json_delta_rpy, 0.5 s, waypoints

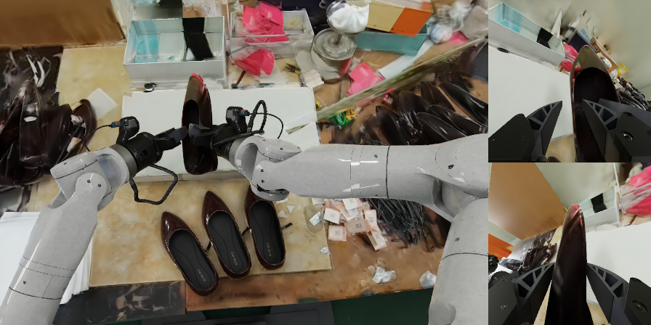R 505 47 220, 68 57 -47, 26 -78 -57, 47. L 513 102 204, 65 -58 -49, -21 -76 62, 44. Camera 101 -20 915, 41 -3 -91, -8 -100 0

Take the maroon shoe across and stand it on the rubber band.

{"right": {"position": {"x": 0.0, "y": 0.0, "z": -0.2}, "grip": 0.04}, "left": {"position": {"x": 12.3, "y": -11.7, "z": -7.2}, "rotation": {"roll": -0.1, "pitch": -0.2, "yaw": 0.0}, "grip": 0.48}}
